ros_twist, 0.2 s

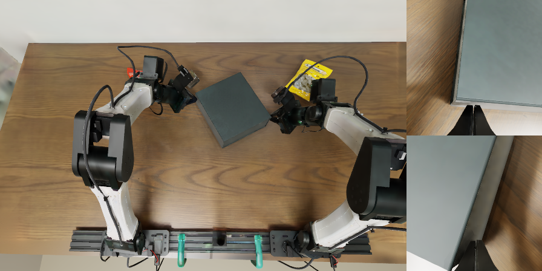R 395 -182 62, 31 57 -76, 72 -66 -20, 0. L 459 83 72, 22 -70 -68, -83 -50 24, 0. Camera 68 35 794, 34 2 -94, 1 -100 -2

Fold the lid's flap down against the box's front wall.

right_twist: {linear: {x: -0.049, y: 0.021, z: 0.001}, angular: {x: -0.03, y: 0.05, z: -0.12}}
right_gripper: {position: 0.000}
left_twist: {linear: {x: 0.046, y: -0.010, z: -0.001}, angular: {x: 0.00, y: 0.00, z: 0.00}}
left_gripper: {position: 0.000}
